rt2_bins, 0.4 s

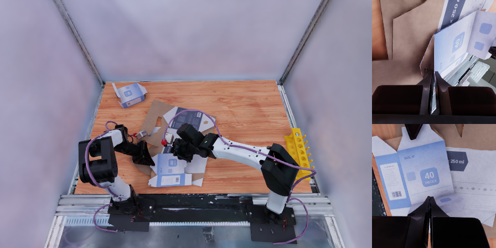R 211 104 93, 9 65 -76, 99 -15 -1, 0. L 198 236 37, 5 -72 -70, 9 -69 72, 2. Camera -146 34 953, 53 5 -85, 6 -100 -2

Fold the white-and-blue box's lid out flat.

0 130 105 114 128 128 128 255 128 128 127 128 128 128 255
